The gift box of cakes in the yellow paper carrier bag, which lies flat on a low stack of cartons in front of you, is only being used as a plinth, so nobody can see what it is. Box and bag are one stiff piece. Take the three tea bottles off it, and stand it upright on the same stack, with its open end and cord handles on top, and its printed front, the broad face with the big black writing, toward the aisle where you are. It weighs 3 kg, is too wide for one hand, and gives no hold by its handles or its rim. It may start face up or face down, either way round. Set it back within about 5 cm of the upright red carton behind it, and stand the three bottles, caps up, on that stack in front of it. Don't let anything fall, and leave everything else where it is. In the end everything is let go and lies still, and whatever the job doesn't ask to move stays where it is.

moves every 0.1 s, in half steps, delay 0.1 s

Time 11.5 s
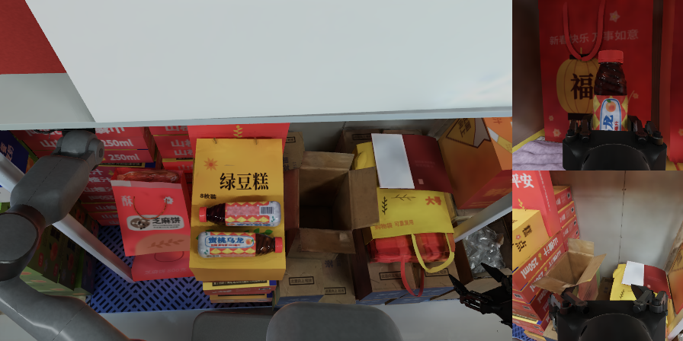C564 R634759313472558577595504532090e620727170 L387730443475501597597500525055e398681294

hold
hold
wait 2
L502504500
L502508500
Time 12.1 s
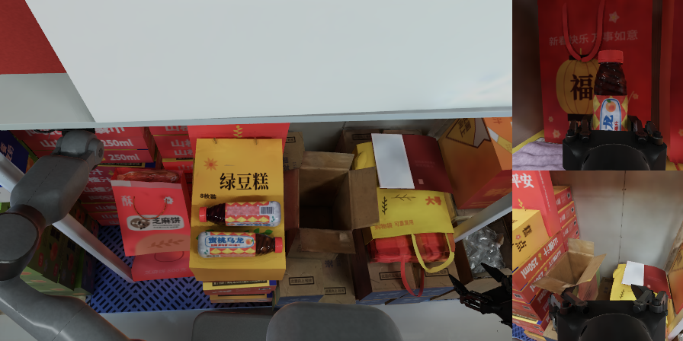C564 R634759313472558577595504532090e620727170 L387729443475500597597501525055e398681295

L502510500
L502508500
L502508500
L502508500e494514499
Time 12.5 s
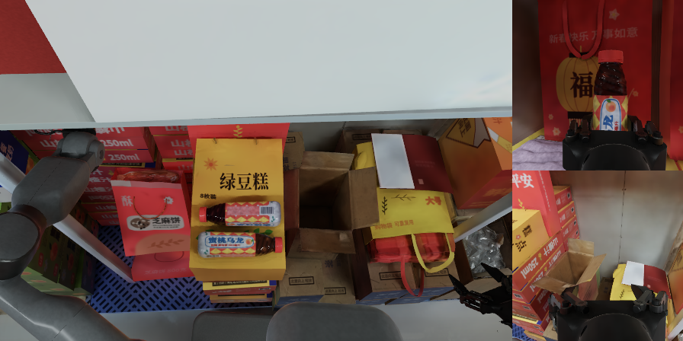C564 R634759313472558577595504532090e620727170 L387731443475500597597501525055e398682295

L502508502e492516499
L498510500
L496512499
L498510500
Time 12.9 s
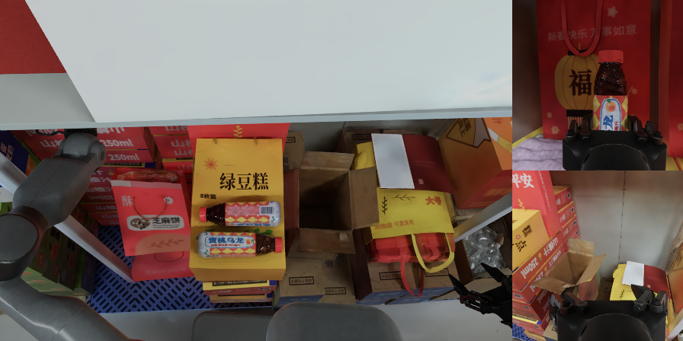C564 R634759313472558577595504532090e620727170 L388733443476500597597501524055e398684295

L498508500
L500508500
L500504500500500500535
L500502500500500500535e494510497
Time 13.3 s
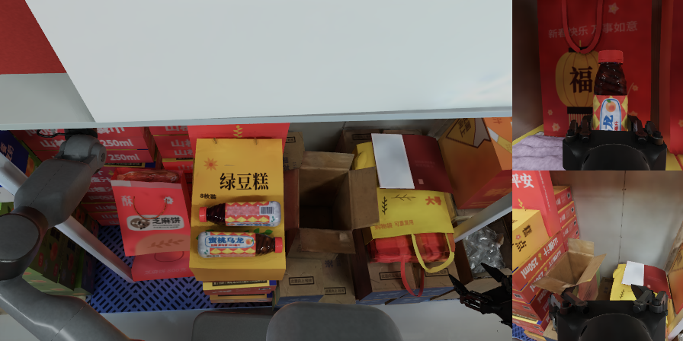C564 R634759313472558577595504532090e620727170 L387734443476500597597501524056e398685295

L500500500500500500531e494510497
L497518495496498499512
L497522495
L501520496
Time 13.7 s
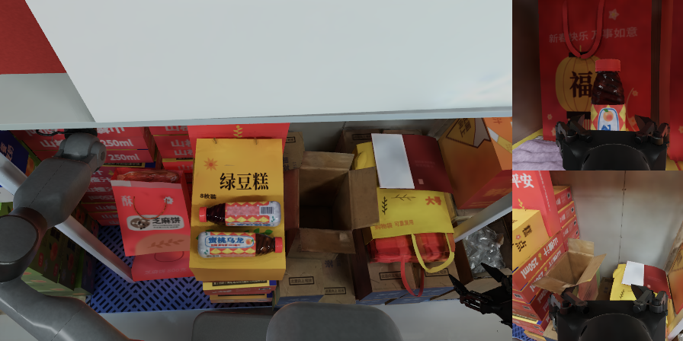C564 R634759313472558577595504532090e620727170 L387732444475498597597500525088e397685295

L502514498
L500510498
L500504500
hold
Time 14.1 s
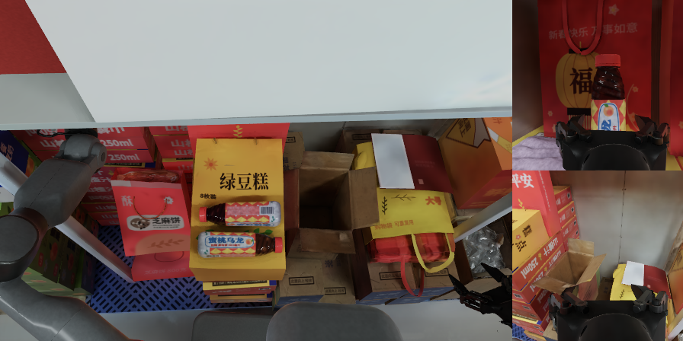C564 R634759313472558577595504532090e620727170 L387734443475500597597501525088e397685295

hold
hold
L503500478e490494484
L512500433e469484449
L524498396e456482419
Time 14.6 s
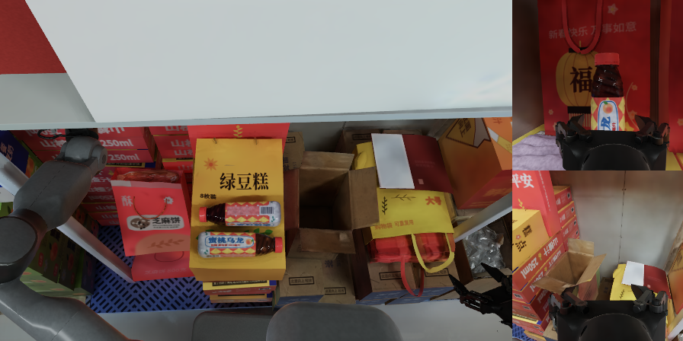C564 R634759313472558577595504532090e620727170 L388734440475500597597501525088e396685293

L532502408e462488430
L529500456e483494465
L512496490
L500494500
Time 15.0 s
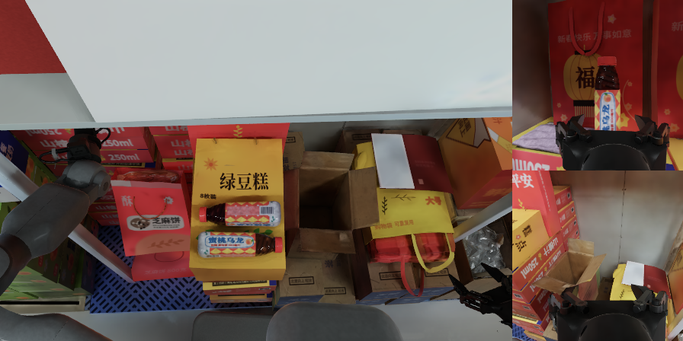C564 R634759313472558577595504532090e620727170 L392735427475501597597501525088e390683282

L498494500
L498494500
L498494500
L498496500
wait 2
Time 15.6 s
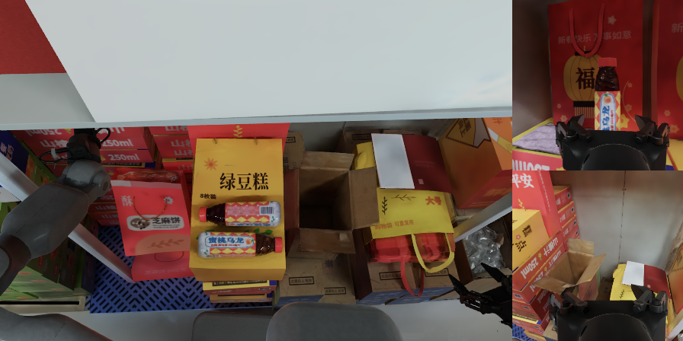C564 R634759313472558577595504532090e620727170 L392735427475500597597501525088e390682282

hold
L512498500498504502500e499496494
L543496496490516502500e497484481
L583498486479532505500e495470465
L614500468473544504500e492462448
L632508443467550503500e491460438
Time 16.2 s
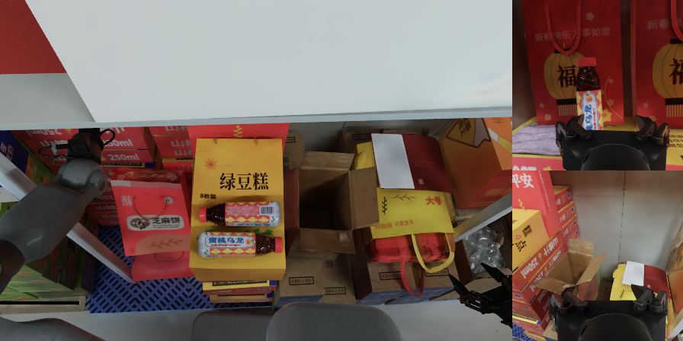C564 R634759313472558577595504532090e620727170 L404735425491510599600505509088e389679277

L638514415462552498500e490464430
L635516395462552496500e491470428
L618516390467546493500e491480436
L591514402473534494500e494488448
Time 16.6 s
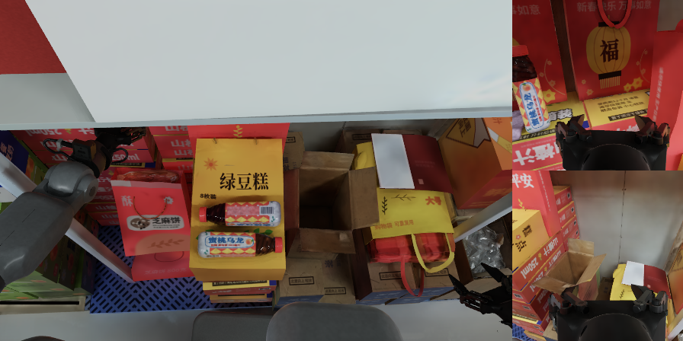C564 R634759313472558577595504532090e620727170 L434738404531538587594500467088e387672264

L556506436482520495500e495494467
L525502471494508497500e498498486
L505502493
L500504498
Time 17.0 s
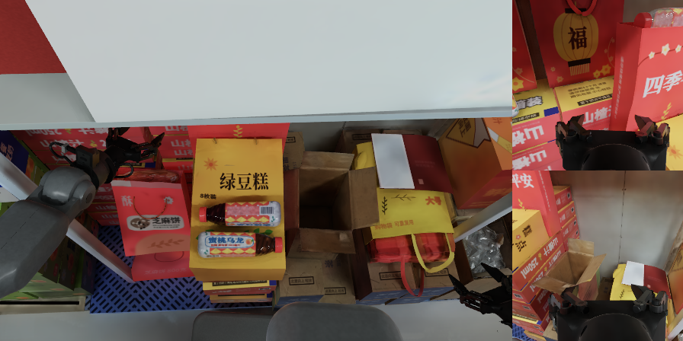C564 R634759313472558577595504532090e620727170 L440739396539543582591496459088e387671258

hold
hold
L532492489497510506500e508488503
L616474455495538519500e523458511
L712460396490572539500e548422519
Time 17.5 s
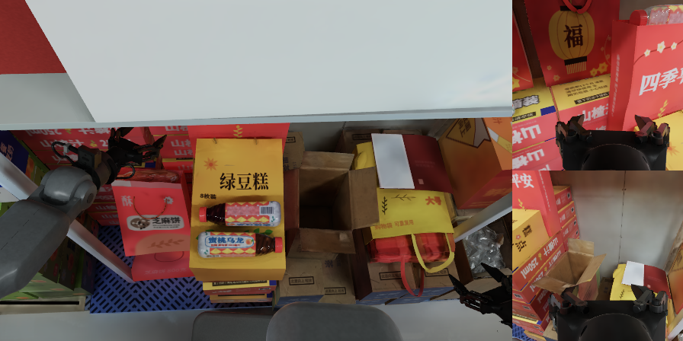C564 R634759313472558577595504532090e620727170 L446738394542546578589498454088e389668259

L754482328481592558500e571398525
L733522270475598573500e591388526
L666556244472594581500e604394524
L587570258471578583500e602410519
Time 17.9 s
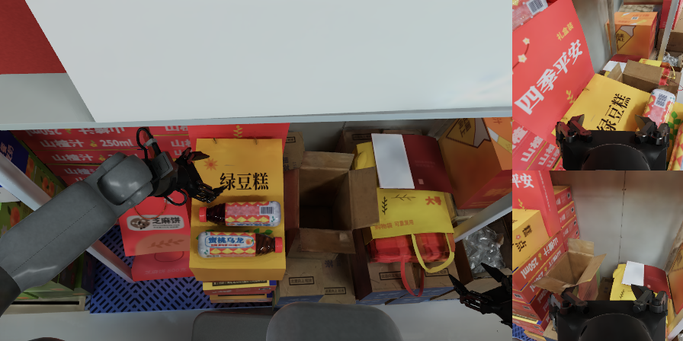C564 R634759313472558577595504532090e620727170 L492740351549582531532516406088e404648264

L526560310479556572500e589432515
L501538383487534545500e557460509
L497518451493514517500e524484504
L498504490499504504500
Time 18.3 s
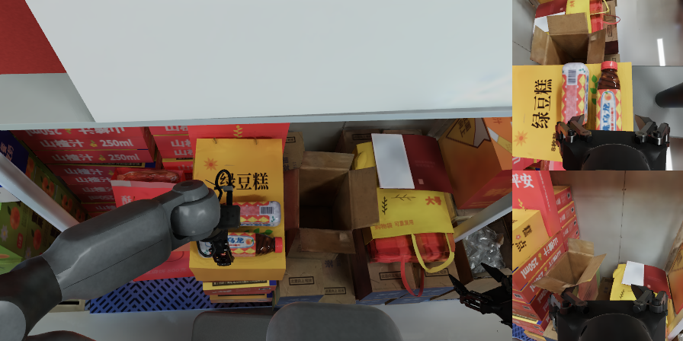C564 R634759313472558577595504532090e620727170 L495748325524596511501511401088e417638266

hold
hold
hold
hold
L502512500500498502487
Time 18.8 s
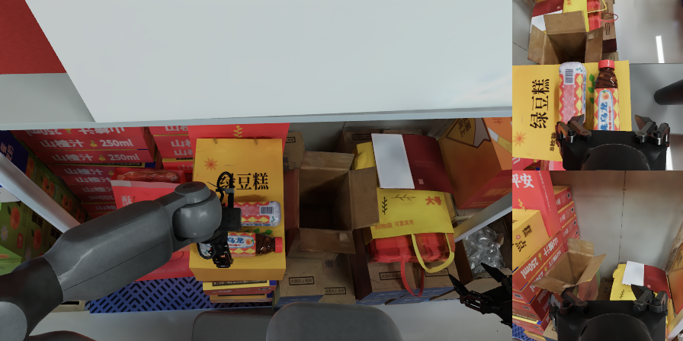C564 R634759313472558577595504532090e620727170 L495748325524596511500512401088e418637266

L506524501498498500487
L506532499498498500491e543476508
L502522498e554466492
L496520501500496502500
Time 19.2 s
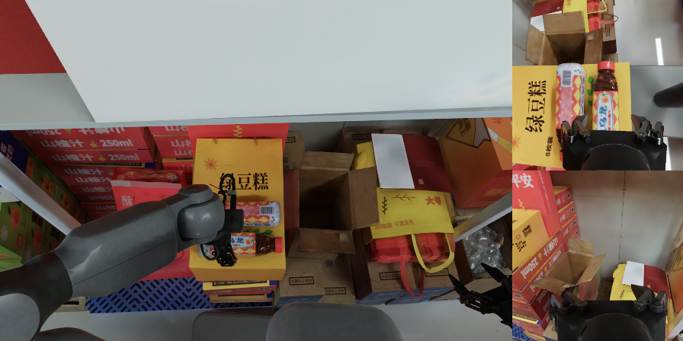C564 R634759313472558577595504532090e620727170 L496752325524596511501511401077e422635267

L499522504
L502528500e545480509
L502526500498498502500e554476504
L497520504
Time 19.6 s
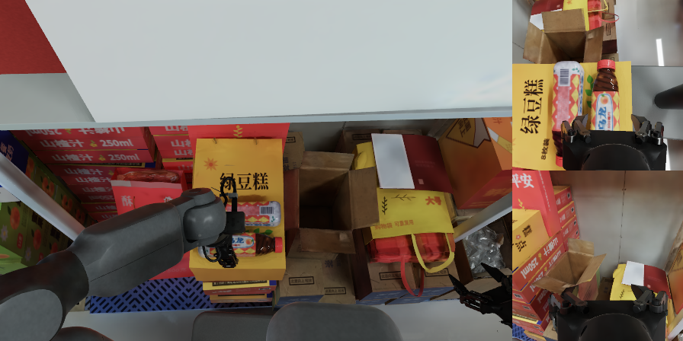C564 R634759313472558577595504532090e620727170 L497757325524597511503511401077e429632268

L502518502500496500500
L502518500
L500518498e525492508
L500518500498498500500e527492508
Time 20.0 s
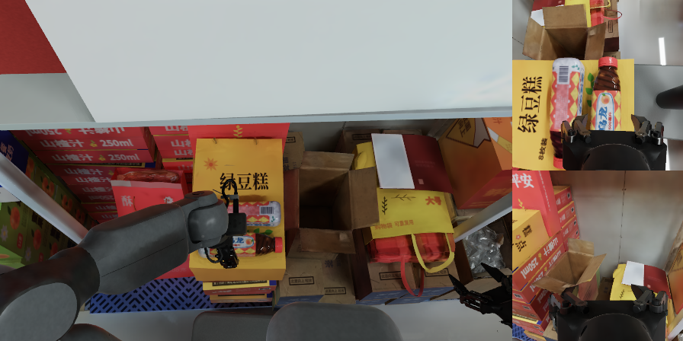C564 R634759313472558577595504532090e620727170 L498760326524596512504511401077e433630270

L498516502
L500512500
L502512500
L502512500
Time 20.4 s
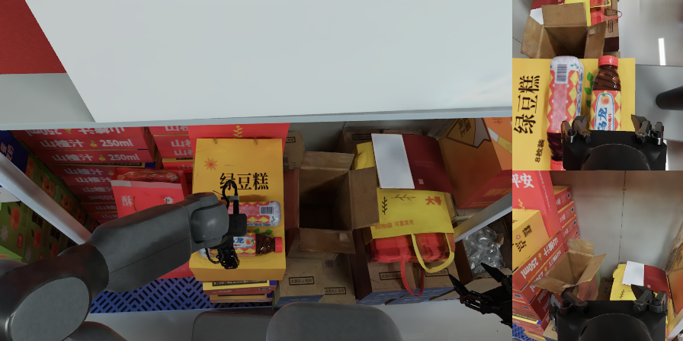C564 R634759313472558577595504532090e620727170 L498762326524596512505511401077e436630271

L500512500498498500500
L500510500
L502510500
L502510500
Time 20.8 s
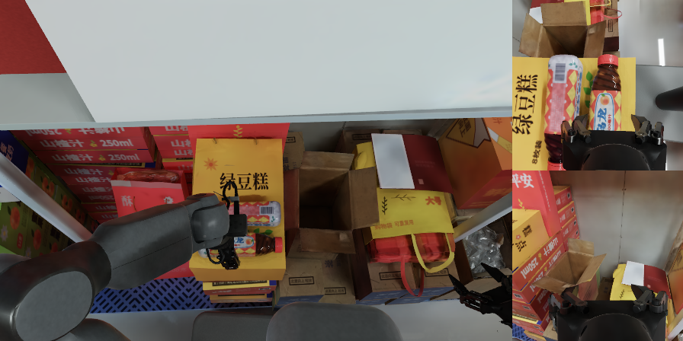C564 R634759313472558577595504532090e620727170 L498764326524596511506510401077e436630273

L502512500
L502512500500498500500
L502510500
L500508498
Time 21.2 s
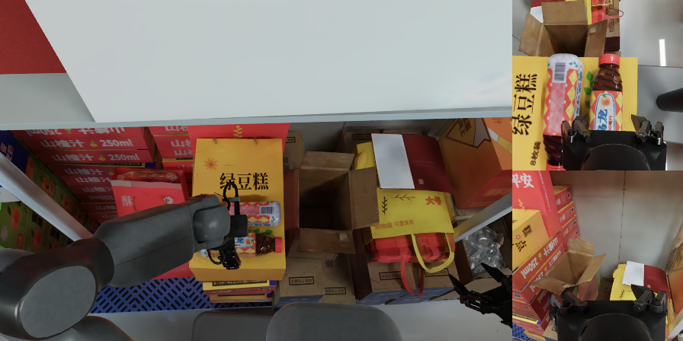C564 R634759313472558577595504532090e620727170 L498765326524596512507510401077e437631274

L502510498
L502508498
L500504498
hold
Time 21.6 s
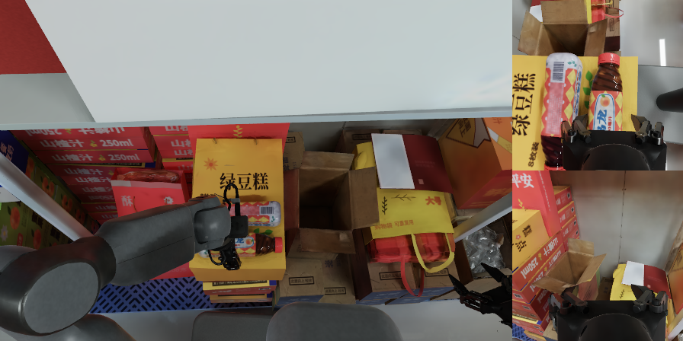C564 R634759313472558577595504532090e620727170 L498766326524596512507510401077e437631275

hold
hold
L500502500498498500460
L500502500498498500460
L500502498498500500460
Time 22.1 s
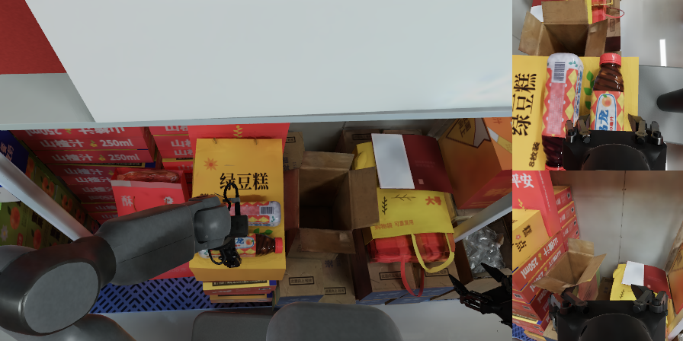C564 R634759313472558577595504532090e620727170 L498766327524596512507511401058e437631275

L499504494498500502460
L499504494498500502460
L499504496498500500460
L499494496
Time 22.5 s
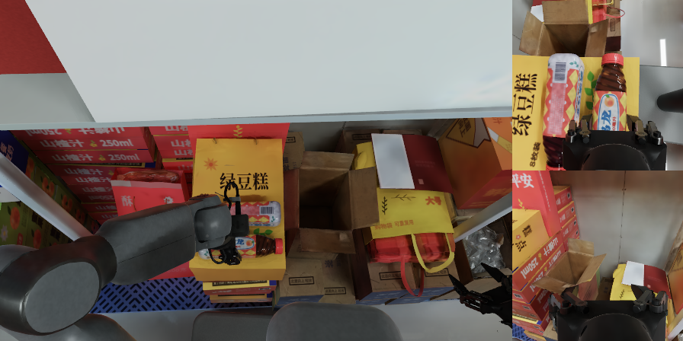C564 R634759313472558577595504532090e620727170 L498766327524596512507510401058e437631275

L499484496
L498474498
L503464509
L504460513
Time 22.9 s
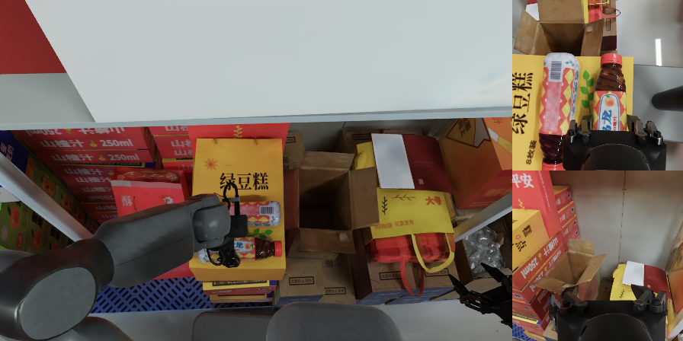C564 R634759313472558577595504532090e620727170 L498763324523597509507507401056e437630273

L504466515
L504480515
L504488513
L504490511
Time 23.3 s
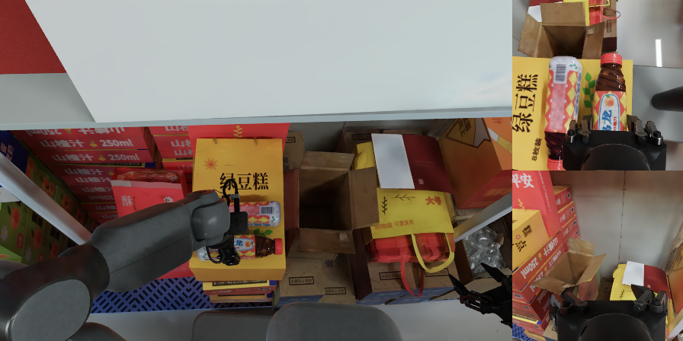C564 R634759313472558577595504532090e620727170 L498760325523597509507508401056e436629270

L502490510
L502490512
L502492510
L503494509
L501496506
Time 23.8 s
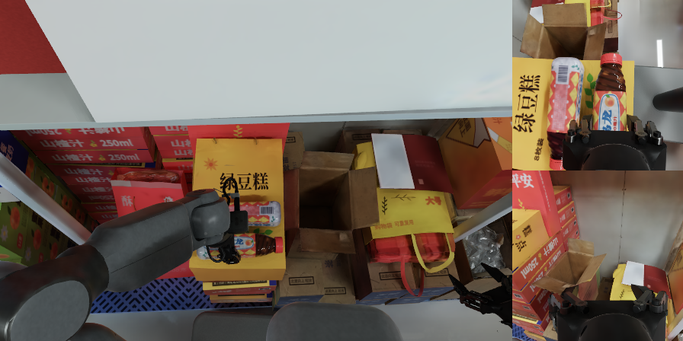C564 R634759313472558577595504532090e620727170 L498760326524597510507509401056e436629270

L501496504
hold
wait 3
L499496506502498498490e495500495
L492482525504492488490e472506484
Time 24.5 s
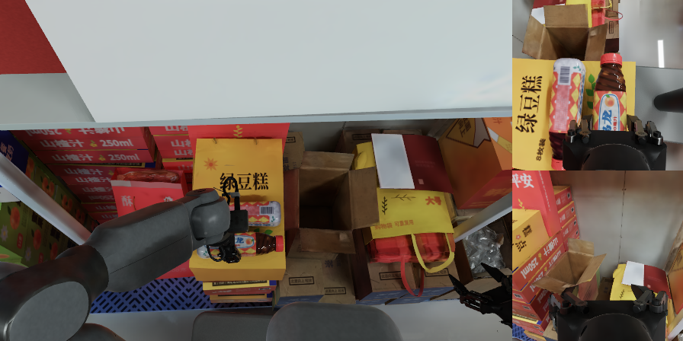C564 R634759313472558577595504532090e620727170 L498759327524596511507510401056e433630268

L481462546508484473490e441514465
L468442566512478461490e413528449
L457430574515474452490e394544438
L446426577516472444490e385562432
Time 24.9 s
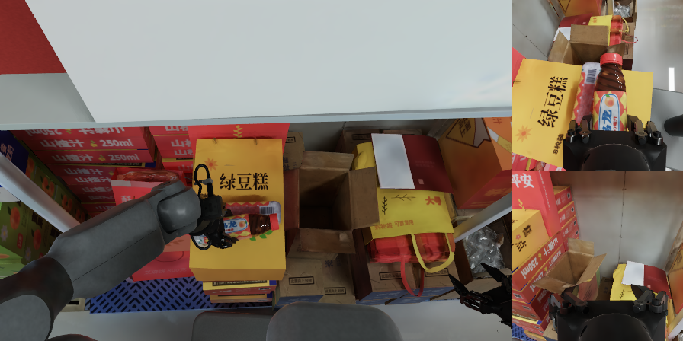C564 R634759313472558577595504532090e620727170 L494748338546586523524514404056e419636260

L437428571517472438490e381580430
L434436561516474434490e384598434
L440446548516478434490e393612444
L448462537515482438490e408620454
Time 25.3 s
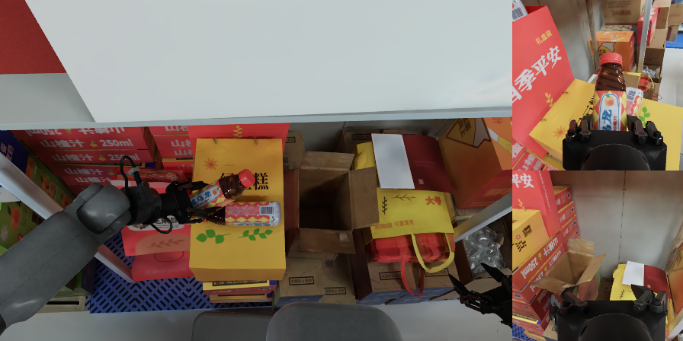C564 R634759313472558577595504532090e620727170 L483736350570559541543510410056e399651249

L462474525515486442490e424622466
L476484515512490447490e440614479
L489492506508494457490e457598490
L495496503507498469490e472574498
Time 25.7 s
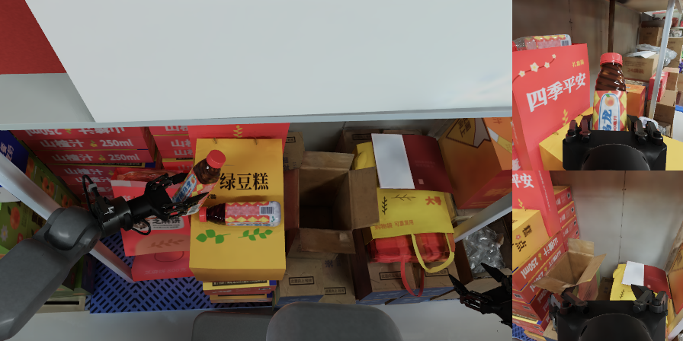C564 R634759313472558577595504532090e620727170 L476732355582524552553499415056e384673242

L502496500505500481490e484546500
L502496500503500492490e494518499
L502496498
L502496498
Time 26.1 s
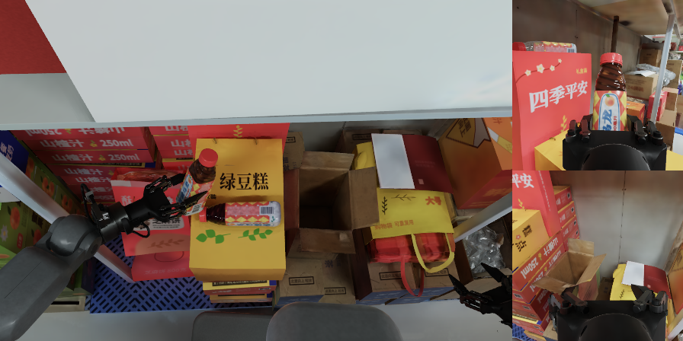C564 R634759313472558577595504532090e620727170 L476732355584513553554495416056e381683242

L502496498
L502496498
L502496498
hold
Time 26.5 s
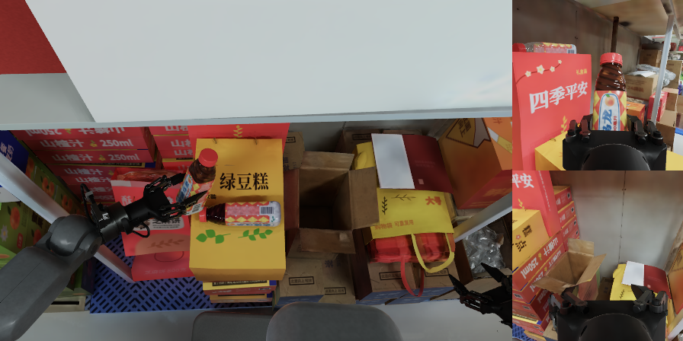C564 R634759313472558577595504532090e620727170 L476731355584512553554495416056e381684242

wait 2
L495498507502498500490e498508500
L479496535506490499490e491528503
L457496574512480500490e485558508
L429492609518470501490e482584513
L407480638524460500490e483608520
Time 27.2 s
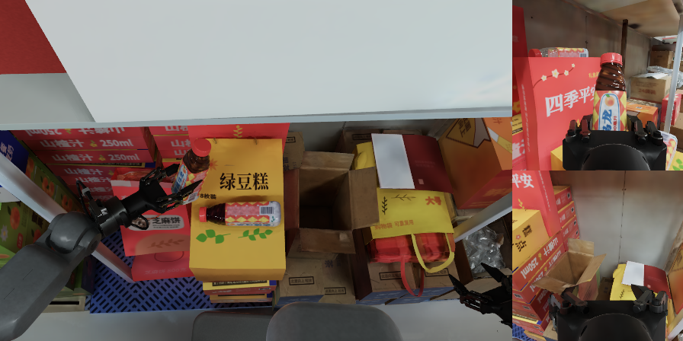C564 R634759313472558577595504532090e620727170 L471731365579509561561501421056e379691243

L386474657529452498490e489626531
L368474666529444496490e501640545
L355474670527438494490e515646559
L350478664524436491490e531648573
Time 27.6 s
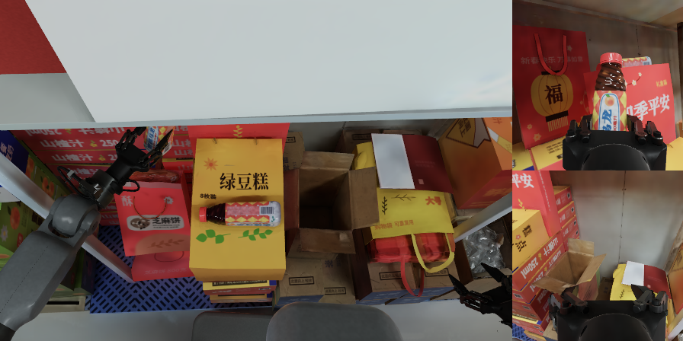C564 R634759313472558577595504532090e620727170 L447727397552495585585513449056e379716251

L354482652522434489490e550644586
L364488635520434487490e567632595
L384498616516436486490e582616601
L409508596512440488490e592598603
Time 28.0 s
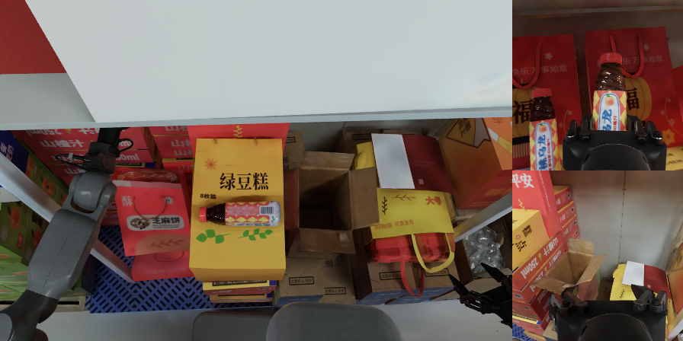C564 R634759313472558577595504532090e620727170 L419725426507479598599511495056e389744268

L438508576510446489490e599578598
L465510559505452491490e598558589
L485508544503460492490e591540578
L499504532503470494490e577526564
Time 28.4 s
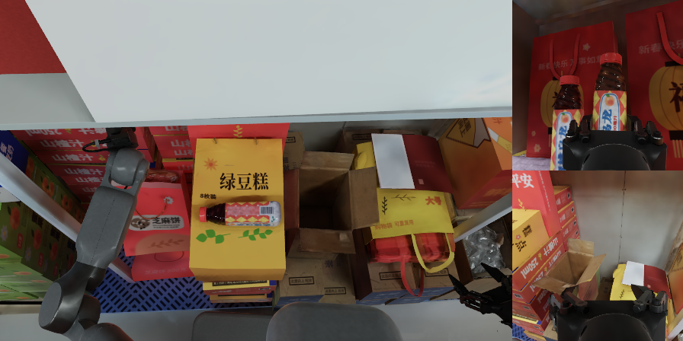C564 R634759313472558577595504532090e620727170 L408728440469475592594503533056e408759286

L505500521503478496490e560516545
L502498510502486500490e536508528
L501494504e514502512
L498496500
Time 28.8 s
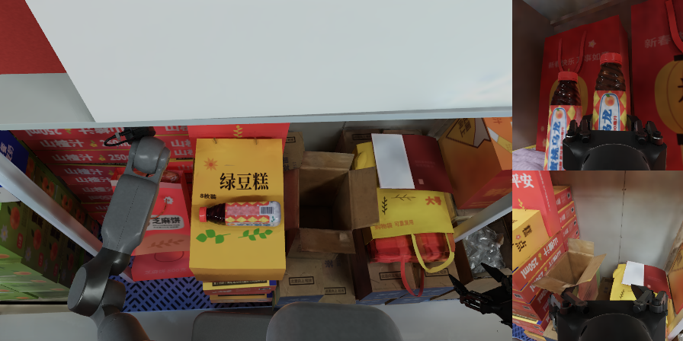C564 R634759313472558577595504532090e620727170 L409729444457474586589500545056e418763294

L500492500
L500492500
L500494500
L502496500
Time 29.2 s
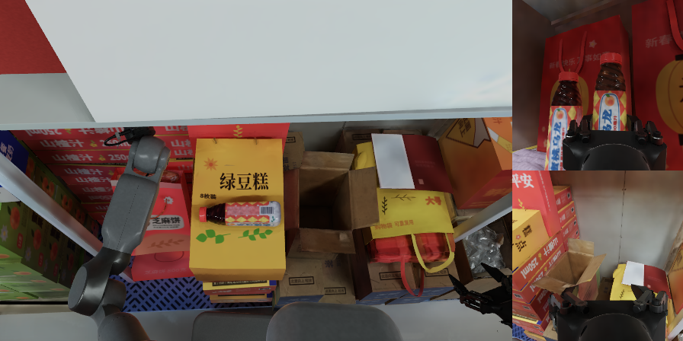C564 R634759313472558577595504532090e620727170 L409729444456474586589501546056e419763295

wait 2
L500504500
L500508500
L500510500
L500514500
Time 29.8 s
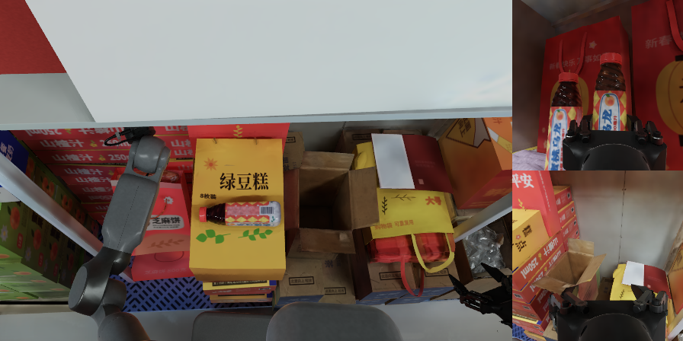C564 R634759313472558577595504532090e620727170 L409729444456473586589501546056e419763295

L502516498
L502518498
L504516501
L502516500
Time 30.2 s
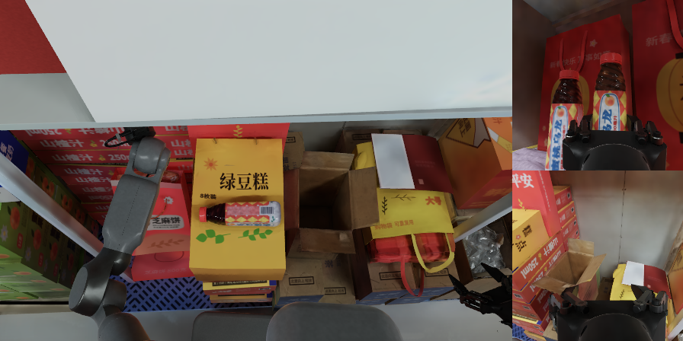C564 R634759313472558577595504532090e620727170 L409730444456473586589501546056e419763294

L504518501
L502518500
L504514501
L502512498
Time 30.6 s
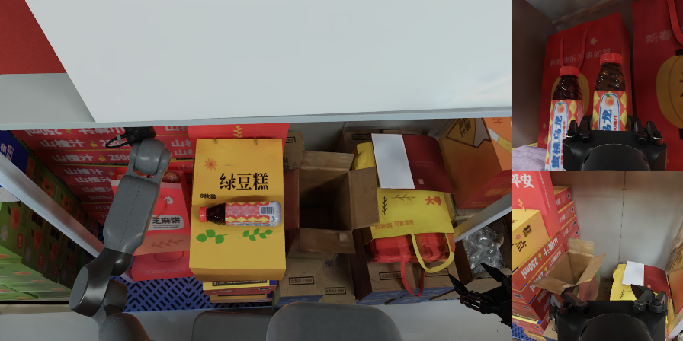C564 R634759313472558577595504532090e620727170 L408732444456473586589501546056e419764294

L504512499
L504512501498500500534
L504508501498500500534
L502508500498500500530
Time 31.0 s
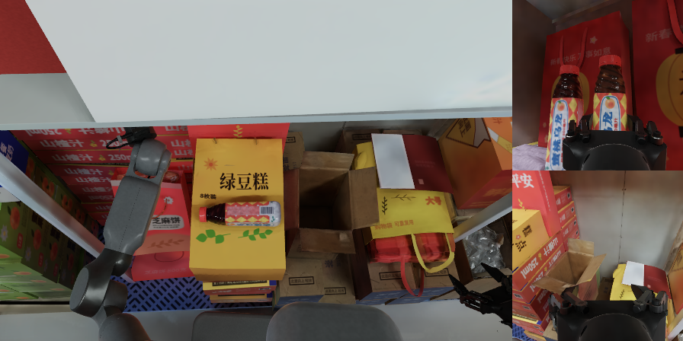C564 R634759313472558577595504532090e620727170 L409732444456473586589501546068e419764294

L502514500498502500512
L502516500
L502518500
L500516500
